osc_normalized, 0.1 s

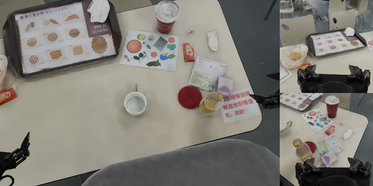R 288 -434 196, 51 36 -78, 55 -84 -2, 89. L 298 320 219, 79 -24 -57, -29 -96 1, 89. Camera 109 -15 1088, 25 -5 -97, -21 -98 0

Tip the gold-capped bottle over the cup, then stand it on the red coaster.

[-0.027, 0.063, -0.048, 0.046, -0.052, 0.137, -1.00, 0.000, 0.000, 0.000, 0.000, 0.000, 0.000, -1.00]
